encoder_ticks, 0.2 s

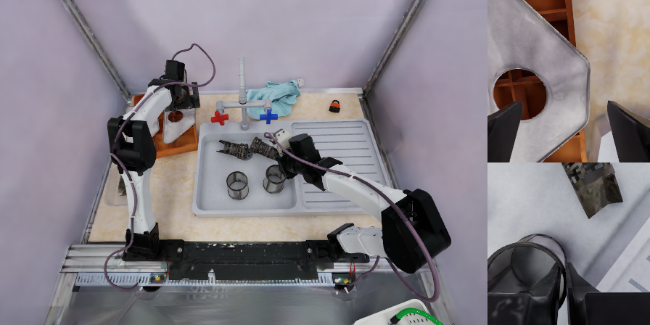R joints 30 73 38 -10 -4 -6, 276 -136 89, 55 41 -72, 60 -80 0, 7. L joints -8 129 114 -37 -10 -12, 557 249 108, 60 8 -79, 13 -99 0, 87. Camera -128 -28 855, 49 3 -87, 1 -100 -3
2387,2881,2478,1930,1998,1980,7,1957,3520,3345,1623,1937,1907,87

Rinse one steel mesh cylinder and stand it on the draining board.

2389,2870,2501,1878,2000,1981,0,1957,3520,3345,1623,1937,1907,87
